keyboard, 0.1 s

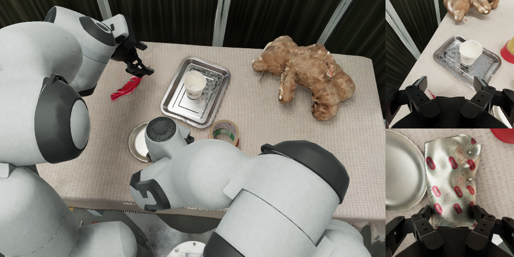R -50 1041 297, 2 100 -2, 89 -3 -45, 75. L -123 897 613, 61 77 20, 28 2 -96, 85. Camera 1069, 2 92 39, 100 -2 0

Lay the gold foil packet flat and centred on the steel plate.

R> x40
